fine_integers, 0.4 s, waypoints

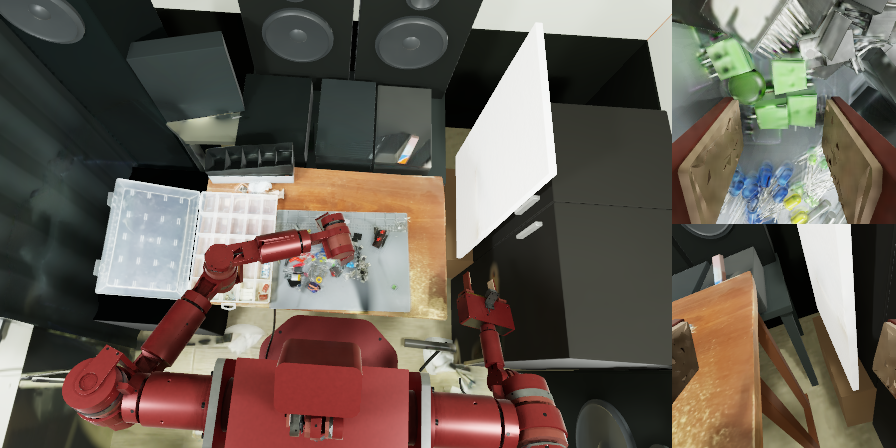R 336 -413 108, 93 0 -37, -12 -94 -32, 74. L 427 -2 19, 3 -3 -100, -82 -57 -1, 32. Camera 69 -12 1311, 32 1 -95, 7 -100 1
33618,-41290,10816,-24098,4230,-16352,7400,42694,-243,1873,27716,-14466,627,3227

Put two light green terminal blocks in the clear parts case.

33618,-41291,10816,-24113,4225,-16325,7400,42818,-277,1903,27716,-14477,672,2539
